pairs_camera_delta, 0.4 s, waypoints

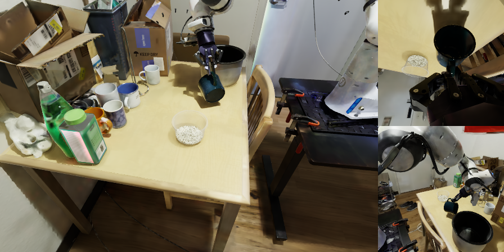R 96 -234 881, 18 98 10, 96 -20 22, 14. Camera 590, 0 -73 -68

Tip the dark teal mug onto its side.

position x=+3 y=+1 z=+3 rotation rx=+0.5 ry=+0.2 rz=-0.1 grip=-14
